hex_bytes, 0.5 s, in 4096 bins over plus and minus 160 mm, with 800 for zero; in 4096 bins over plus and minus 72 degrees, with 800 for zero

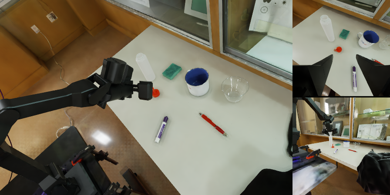R -214 516 429, 27 75 60, 93 -3 -37, 61. Camera 704, -28 78 56, 94 34 0

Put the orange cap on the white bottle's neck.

6CF740DA39167CE6FB4A6
